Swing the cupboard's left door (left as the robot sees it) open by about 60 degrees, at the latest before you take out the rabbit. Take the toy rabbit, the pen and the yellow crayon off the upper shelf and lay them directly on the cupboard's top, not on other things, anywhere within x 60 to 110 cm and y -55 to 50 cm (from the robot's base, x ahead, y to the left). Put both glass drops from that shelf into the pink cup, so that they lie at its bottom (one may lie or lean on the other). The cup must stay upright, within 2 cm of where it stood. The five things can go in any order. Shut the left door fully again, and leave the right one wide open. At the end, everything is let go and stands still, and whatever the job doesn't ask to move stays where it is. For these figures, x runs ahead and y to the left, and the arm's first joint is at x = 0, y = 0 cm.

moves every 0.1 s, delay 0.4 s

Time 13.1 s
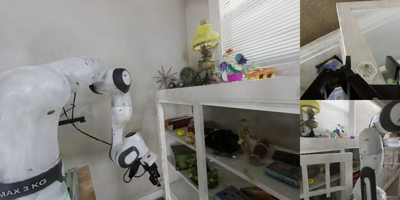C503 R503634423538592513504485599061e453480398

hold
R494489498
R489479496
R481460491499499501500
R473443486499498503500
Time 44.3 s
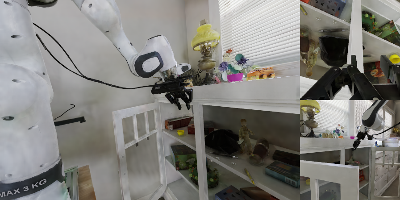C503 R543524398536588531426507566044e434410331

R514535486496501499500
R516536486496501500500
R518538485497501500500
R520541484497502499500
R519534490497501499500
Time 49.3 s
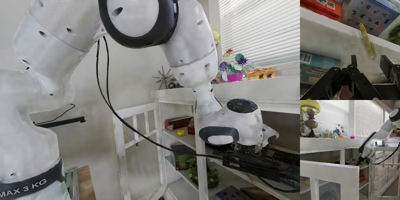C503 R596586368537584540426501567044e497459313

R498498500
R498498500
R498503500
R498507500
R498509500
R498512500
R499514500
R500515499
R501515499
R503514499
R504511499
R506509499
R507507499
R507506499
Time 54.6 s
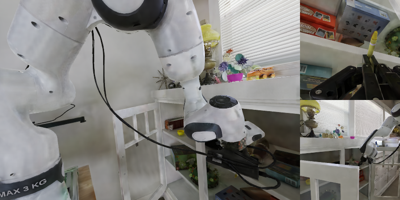C503 R583584367536587534432499573007e492449315

R458427499498512505494
R463421498500510504494
R466415499501509504494
R472431499501507503494
R473428502502505503494
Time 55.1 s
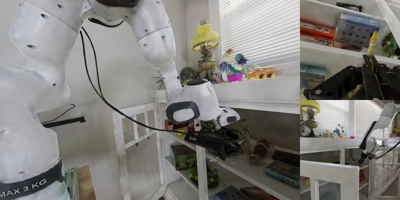C503 R569571369534591522441502581007e478431331

R473426503502504503494
R474419505503504502494
R474412506503504502494
R475432503503504502494
R474432503503504502494
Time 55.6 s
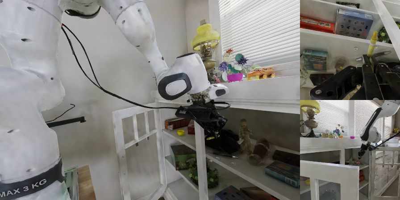C503 R565548372534592521445502583007e459418334

R474431504503503502494
R474424507503503502494
R475415509503503502494
R480411513503503501494
R484411516504503500494
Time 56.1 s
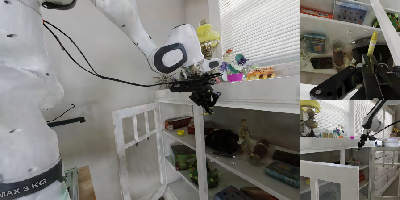C503 R562523376535591523444501583007e442411331

R499423525504502499494
R512435533504502498494
R523458535504502498494
R529477535503502499494
R534491534503501499494
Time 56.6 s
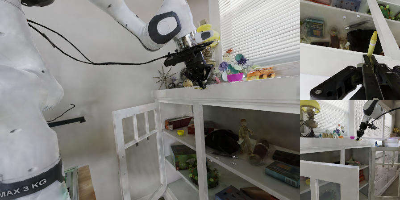C503 R560496381537589526443500582007e429409329

R528496526503502500494
R530498526503502499494
R532498527503503498494
R532497529503503497494
R525495524503503498494
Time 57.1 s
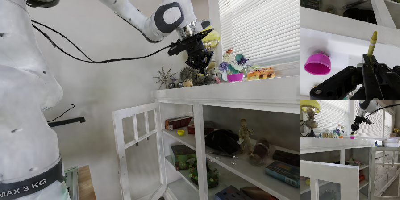C503 R569483393541586529441502581007e433409330

R520500520503503499494
R515503514503503499494
R511504511502503500494
R508504510502503500494
R506501509502503500494
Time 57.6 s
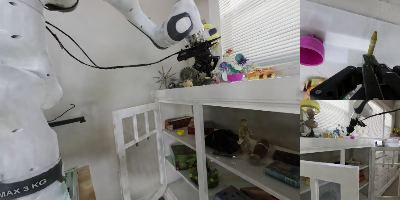C503 R580487402544585530440503580007e445412334

R503496507502504500494
R500495505502504500494
R499495504502504500494
R498496503502504501494
R497497503502504501494
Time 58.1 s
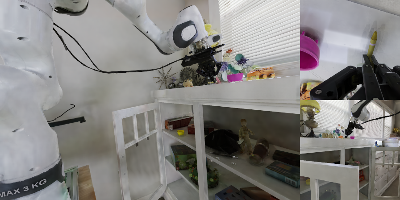C503 R585492405544584531439503579007e452415336

R497499503502504501494
R497499503502504501494
R497499502502503501494
R496499502502503501522
R496499502502503501522
R496499502502503501520
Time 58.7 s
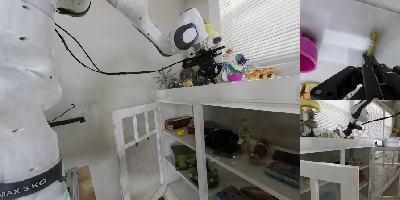C503 R586494405545584531440503580007e453415336

R494499502502503502511
R494499502501503502500
R494499501
R494499500
R496498497
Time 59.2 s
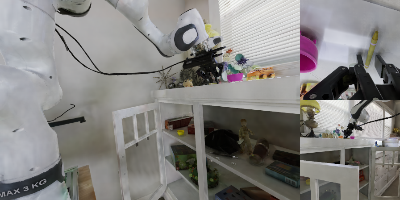C503 R586494406546583531440503580028e453416337

R496498496
R497498495
R497498495
R497498496
R497498496
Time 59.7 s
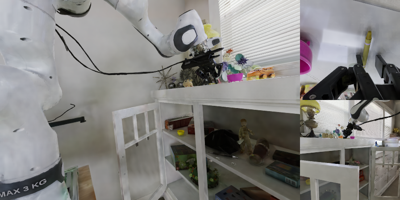C503 R586494407545583532442501581028e453416337

R498498498
R499498499
hold
hold
R501498501
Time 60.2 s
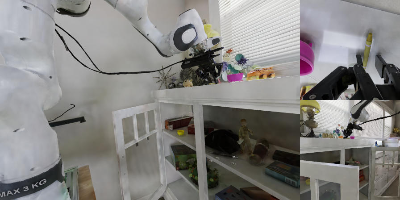C503 R585494406545584531442501581028e453415337

R501498501
R501499501
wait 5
R499489500
R497478498
R485470491500501500500
R473467484499502501500
R463478478497504503505
R455491473496505503505
R451502471495505503500
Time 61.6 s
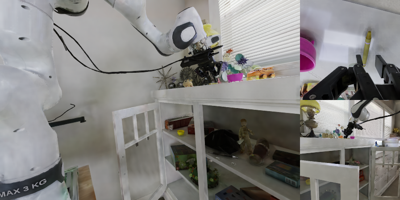C503 R584491406545584531442502582028e450414336

R451513470495505503500
R452518469496505504500
R454521470496506504500
R461528472497505503500
R467534475497505502500
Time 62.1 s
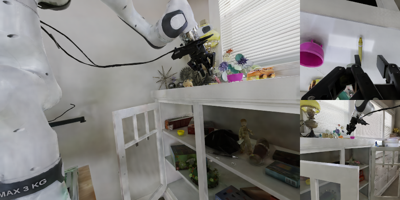C503 R573484399545585526446503584034e438410332

R473539477498504501500
R483543481499504500505
R491546484500504500505
R497547486501503500500
R502548489502503499500
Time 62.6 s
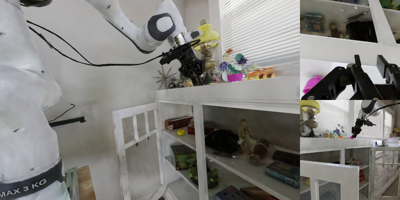C503 R558493390542589520451504587034e428409329

R506550491502502499500
R508552493502502500500
R510552494502502500500
R511552494503503500500
R511552494503503500500
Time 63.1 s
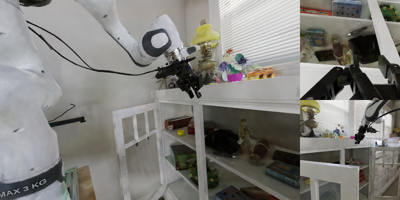C503 R553510385541589518455503589039e428409329

R511553494503503500500
R512553495503503500500
R512553495503503500500
R515553495503503500500
R518553496503503499500
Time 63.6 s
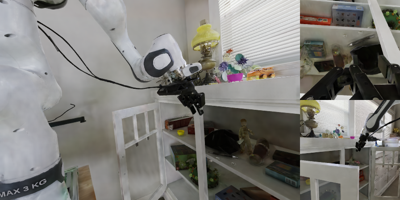C503 R553528382541590518457502590039e439411332

R521553496503503499500
R527552499503503498500
R533550501503503497500
R538550503502503496500
R543547504502503496500
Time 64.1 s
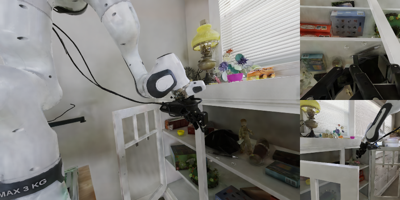C503 R554546380540590519460499591039e453415335

R547545506501503495500
R550543508501503494500
R552540510501503493500
R553538511501503493500
R554537511500503493500
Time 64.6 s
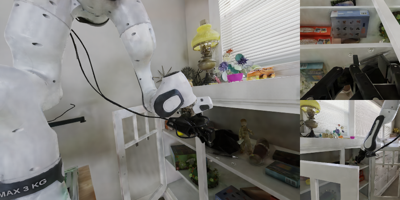C503 R561562380542588519463497593039e469425339

R554535510500503493500
R551532510500503493500
R545529509500502494500
R539525507500502495500
R531520504500502496500
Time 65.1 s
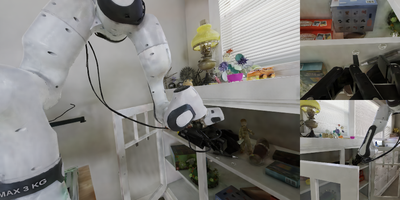C503 R575574383548586519465498594039e481438345

R527516503500502496500
R524514502500502497500
R521513502500502497500
R519512502
R518512502
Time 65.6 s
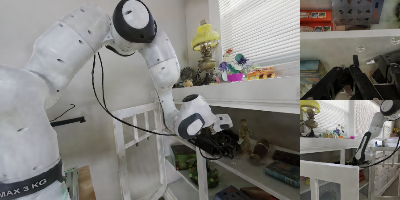C503 R587581386551584519466500594039e488449349

R517512501
R517513501
R514512500
R511511499
R508510498
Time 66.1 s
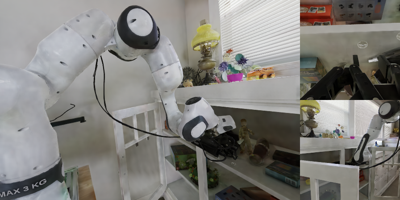C503 R592583388553583519466500594039e490453351

R507509498
R505508498
R504506499
R502503499
hold
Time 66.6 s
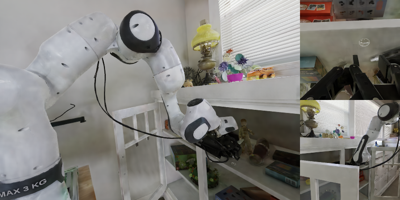C503 R594584388554582518468500595039e491456351

hold
hold
R498499500
R498499500
R498499500
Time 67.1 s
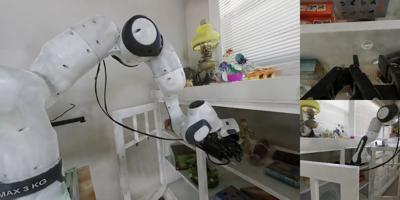C503 R596586388554582518468501595039e492458352

R498499500
R498499500
R498499500
R498499500
R498504499
R497508499
R497510498
R497512498
R498513499
R500512499
R501511500
R503510501
R504508501
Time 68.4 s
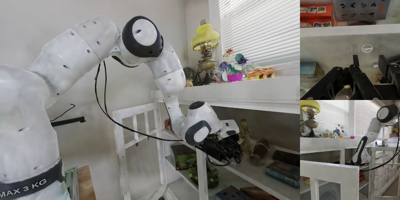C503 R595588388553583517468501595039e492459352

R506506502
R506504502502500497500
R507502502502500497500
R506502502502500497462
R506502502502500497462
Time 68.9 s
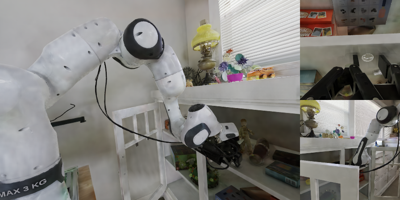C503 R593591387552584517468501595039e492460352

R505503502502500498465
R504503501501500499475
R502503500501500500483
R500503500500500500483
R499503500500499500483
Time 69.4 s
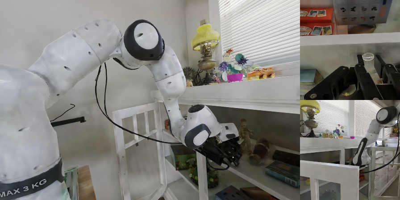C503 R594591387553583517468501595021e493461352

R498503500
R498503500
R497503500
R497503500
R497503500
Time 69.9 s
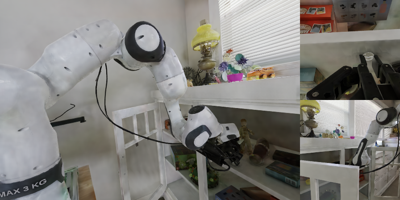C503 R596591388555582518468500595018e493462352

R497503500
R497503500
R497503500
R497503500
R497503500
R497503500
R497503500
R497503500
R497503500
R497503500
R497503500
R497503500
R494494499
R492485498
R477476492499501502490
R463467485499501504490
R453461478498501506490
R450455474498502508490
R449453472498503509490
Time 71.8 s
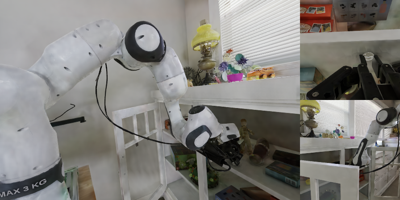C503 R595591388555582518468500595018e493461351

R459461477498502508490
R454455475498503509490
R449448471498503510490
R449434471498503510490
R459441476499503507490
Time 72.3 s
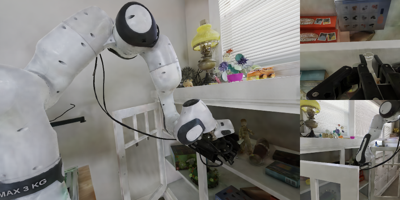C503 R584585382550585516468501595018e488450349

R462432478499502506490
R466427481500502505490
R469419482500501504490
R475434485
R477430487501501502490
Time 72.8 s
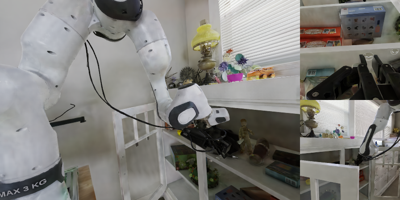C503 R573572375543589514469500595018e478434344

R478428488502500501490
R479421489
R479414490
R479433492
R478433493503500501490
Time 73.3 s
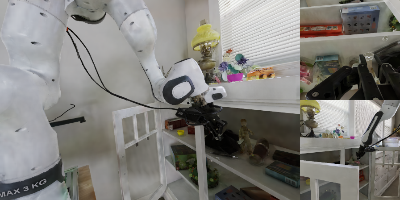C503 R569550372540590514470499595018e462420337

R478433493
R480426493503500501490
R481418494504500500490
R487413496504500499490
R492413498504501499490
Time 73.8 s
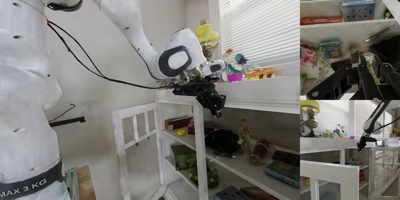C503 R567526371540590516469497595018e445412332

R505419504503502499490
R518426508502503498490
R529444511501505498490
R535460513500506498490
R540472515500506499490
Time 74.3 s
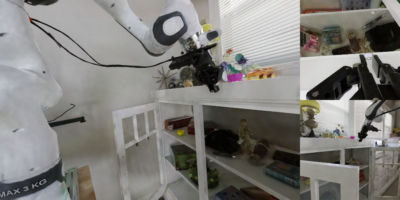C503 R566499370542589518468496595018e432409327

R530483512500505500490
R533485513500506500490
R535484513500506499490
R537481514500507498490
R535490513500506499490
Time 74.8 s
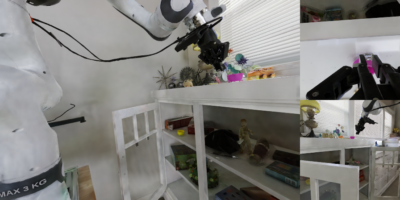C503 R577481374547587516470499595018e434409328

R530498511501505500490
R525503509501504501490
R517501506501504501490
R510500504501503501490
R505499503501503500490
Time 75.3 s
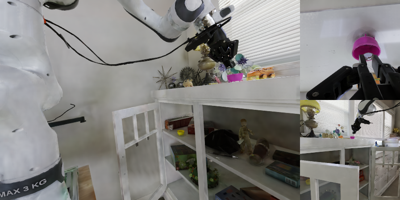C503 R590480378551585513473501596018e445412331

R501499502502503500490
R500499502502503500490
R500496502502503499490
R500496502502503499490
R499496502502503498490
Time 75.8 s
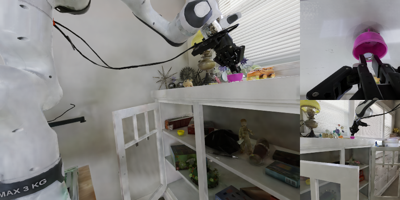C503 R596485380550586512474501597018e453415333

R499498502502503498490
R498496502502502498490
R497495502502502499490
R496493501502502499490
R495491501502502499514
